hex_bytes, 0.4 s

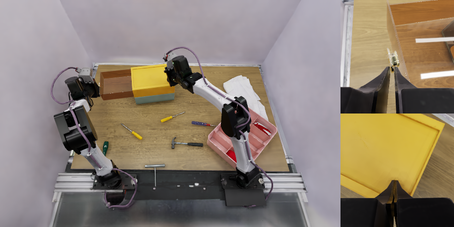R -3 796 666, -48 55 68, 82 0 58, 0. L -390 834 633, 12 40 91, 99 -10 -8, 6. Camera 961, 1 87 49, 100 -1 0

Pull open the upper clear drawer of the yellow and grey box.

804802806800800800FFF7FA7C87E481480B7F7C1B
